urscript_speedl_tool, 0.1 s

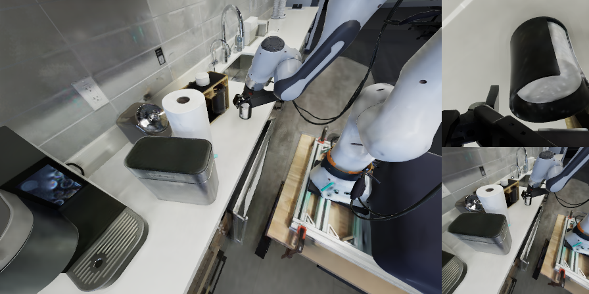R 89 478 689, -18 91 38, -92 -1 -40, 85. Camera 539, -6 76 65, 100 8 0

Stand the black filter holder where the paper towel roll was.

speedl(in_tool([-0.029, 0.002, -0.086, 0.00, 0.00, 0.00]), a=5)
rq_move(0)
